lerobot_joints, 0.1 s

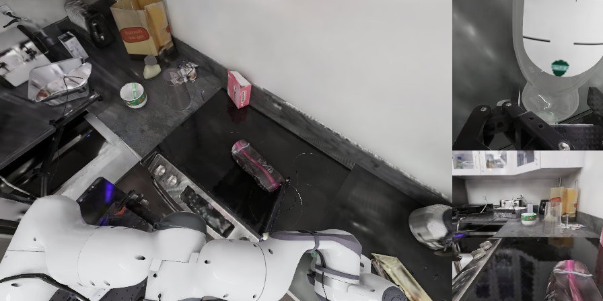R joints -62 71 -7 -48 17 114 -120, 352 -693 28, 11 10 -99, -73 68 -1, 80. Camera 209 -370 914, 39 23 -89, 51 -86 0
{"j1.pos": -61.8, "j2.pos": 70.5, "j3.pos": -7.3, "j4.pos": -47.6, "j5.pos": 17.4, "j6.pos": 114.2, "j7.pos": -120.0, "grip.pos": 90}

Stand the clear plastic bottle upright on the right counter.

{"j1.pos": -61.8, "j2.pos": 70.9, "j3.pos": -7.3, "j4.pos": -47.0, "j5.pos": 17.4, "j6.pos": 114.0, "j7.pos": -119.8, "grip.pos": 90}
